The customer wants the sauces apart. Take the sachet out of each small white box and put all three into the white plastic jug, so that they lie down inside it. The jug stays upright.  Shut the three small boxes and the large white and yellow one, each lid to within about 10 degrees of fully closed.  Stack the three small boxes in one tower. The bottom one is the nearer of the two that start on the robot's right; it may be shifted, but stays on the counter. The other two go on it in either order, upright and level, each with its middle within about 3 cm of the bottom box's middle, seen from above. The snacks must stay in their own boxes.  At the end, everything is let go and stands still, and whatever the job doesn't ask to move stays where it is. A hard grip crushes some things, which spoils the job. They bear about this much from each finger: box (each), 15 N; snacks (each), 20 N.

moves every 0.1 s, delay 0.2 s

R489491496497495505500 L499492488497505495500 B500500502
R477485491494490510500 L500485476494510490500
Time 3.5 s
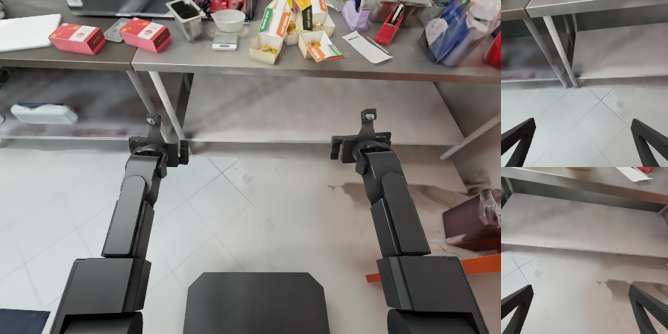C561 R575628349507555584599487500099e583604231 L441632347492557582599513501099e435604229

R477471492496489510500 L488476469496511492500
R479470492496489510500 L486476468496511492500
R480472492496489509500 L490477469495510493500
R481472493496489508500 L493478470495510492500
R480470496497489507500 L496479470494510494500
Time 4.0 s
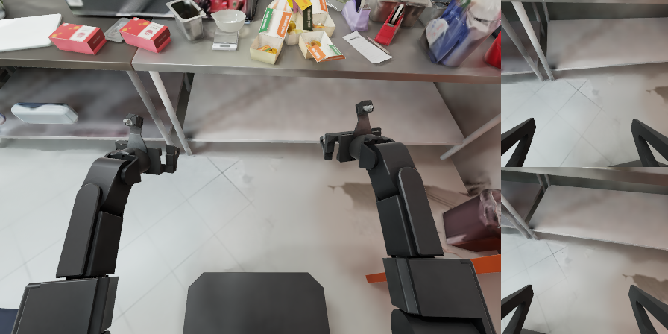C561 R561621343481564574598507520099e584604232 L441624334518564575598492483099e425601221

R479470498497489505500 L494481469493509497500
R475473496496488502500 L500480468493508498460
R472475496497488500500 L500483467492506502460
R467477495497486499460 L505482467491506503472
R466479494496486498460 L506482468491505506492
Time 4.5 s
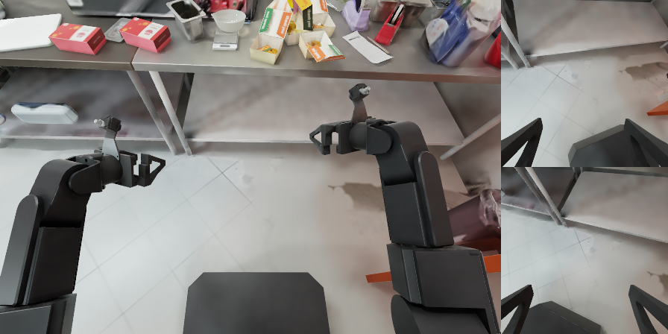C561 R549610339460570560591520537099e585603237 L441614319537570561593478469074e416596213

R465479495497486496460 L509481469492504508500
R464480495498485495460e509489531 L513483467491504510500e477485495
R460481494497484494460e511486535 L514486468491504510500e472482500
R466485493498484490469 L512488469491506511500
R482489498500491495489 L510493482496503506500
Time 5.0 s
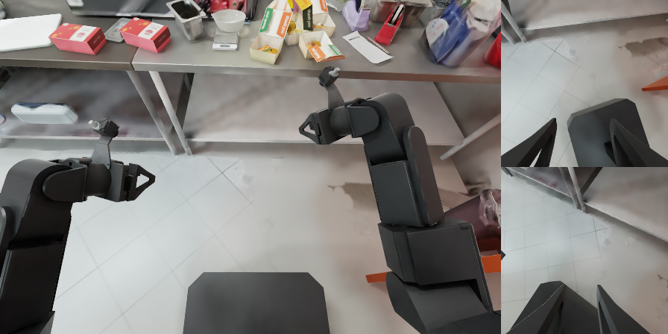C561 R533602334453577542581519556022e585600249 L444606303531584544594482470055e410592210

R481491497499492497500e511486523 L512495487497504503500e482488507
R479493494497491496500e513483527 L508497486495502504500e476483510
R484492497500491492500 L505495485495505507500
R490493500500495497500 L505495492498503503500
R489497497499495498500e511486517 L505497498
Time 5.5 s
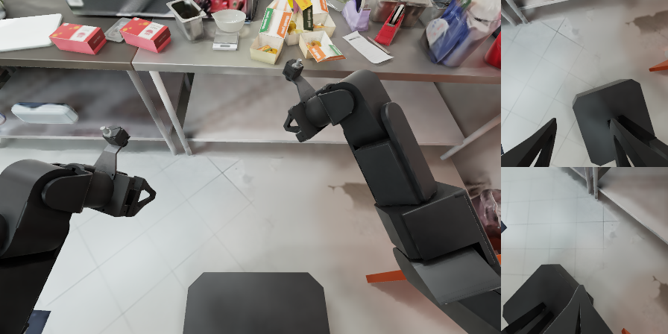C561 R522597332455584531571513569000e589593262 L448603293523591533594488469055e400585212

R489497497498495498500e514482521 Le481483511
R495497500500495494500 Le476478513
R496497501500497497500 L498499499500504504500
R492499498499496498500e509485515 L501499501
R492499498499496498500e512481518 L503500501e486485511
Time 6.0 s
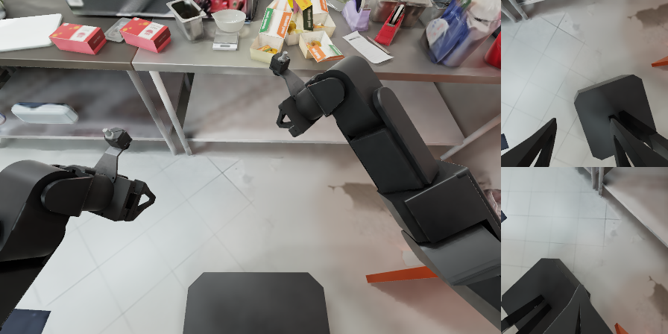C561 R517594331457586526567511573000e592587270 L448602292521593532594490467055e392578216

R498498501501496495500 Le478476514
R499499500 L496501497499502503500
R497502499e507489508
R498501499e507490508 L503502500e493492507
R504501501 L501502499e492490507
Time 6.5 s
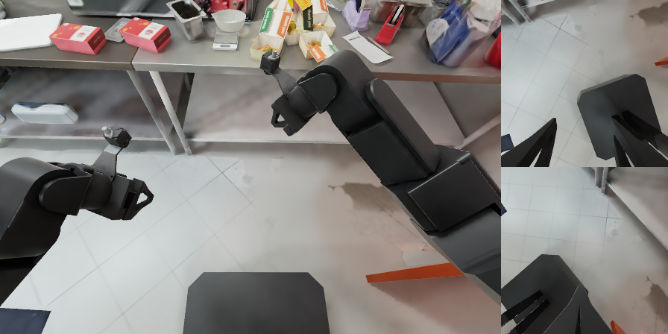C561 R514593330457587523564511576000e594582276 L448601292520592533594492466055e388573218

R503501501
R502500502 L497499501
R502501501
hold
hold
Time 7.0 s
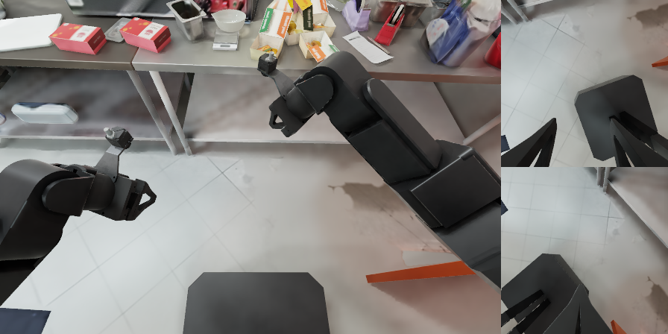C561 R514594330458588523564510576000e595580277 L449602292522592533594490467055e387572219

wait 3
B504498500
B509496500
B514495500
B517493500
B519492500
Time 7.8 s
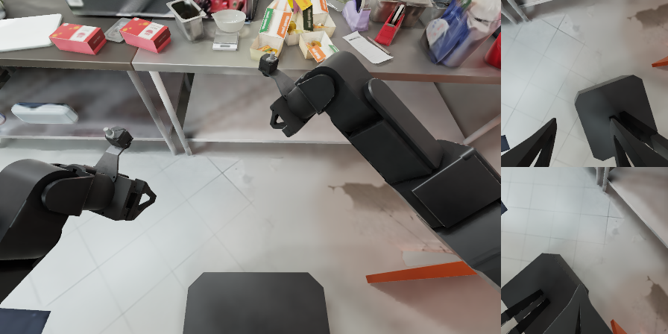C561 R514594330458588523564510576000e596580278 L449602292521592532594490467055e387572220

B519492500
B519492500
B519492500
B519492500
B519492500
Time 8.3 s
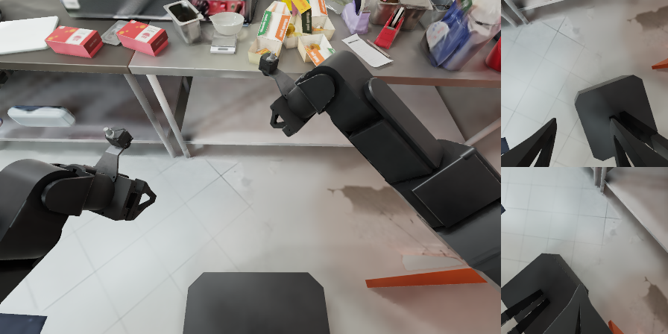C560 R506595333458588523564510576000e588581280 L440603295521592532594490467055e378573223

B519492500
B519492500
B519492500
B519492500
B519492500
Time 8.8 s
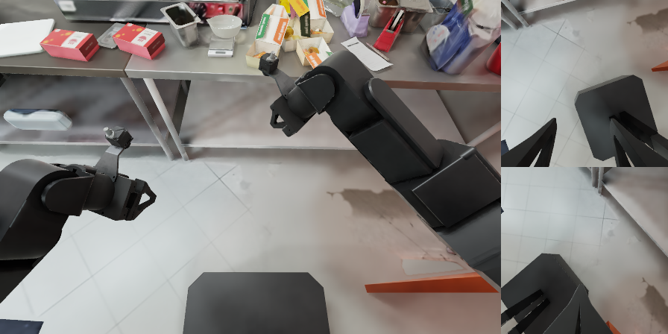C561 R512599336458588523564510576000e593585283 L446608298522592532594490466055e384577226

B519492500
B519492500
B519492500
B519492500
B519492500
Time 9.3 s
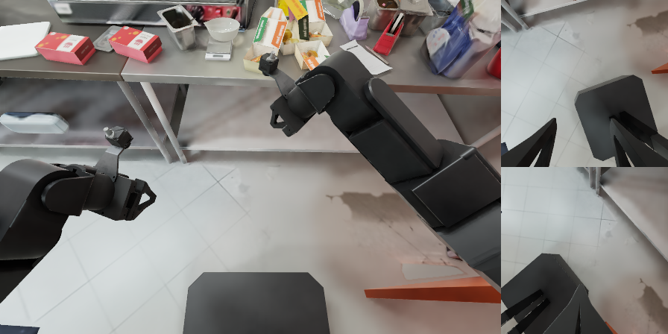C560 R511596331458588523565510576000e592582277 L445604293522592532593490466055e382574222

B519492500
B519492500
B519492500
B519492500
B519492500
